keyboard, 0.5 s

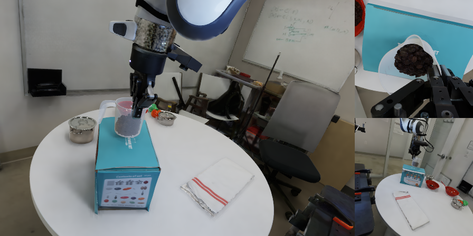R -50 218 453, -3 100 7, 48 8 -87, 3. Camera 490, 11 41 91, 97 -25 0

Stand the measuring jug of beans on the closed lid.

> a3 f21 w1 x3
